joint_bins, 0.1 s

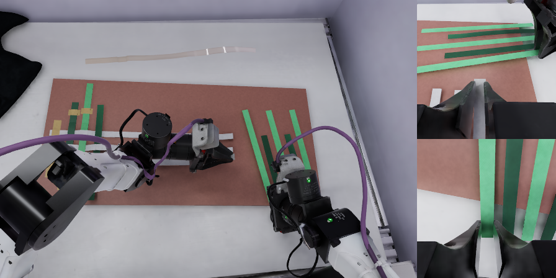R joints 15 55 23 -32 2 5, 177 -258 26, 43 8 -90, 18 -98 0, 15. L joints -43 128 64 56 48 4, 305 -142 77, -2 -99 -10, -100 2 3, 14. Camera 18 -1 847, 39 -12 -91, -4 -99 11

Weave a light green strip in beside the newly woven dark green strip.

128 127 130 125 128 128 23 128 128 128 128 128 127 0
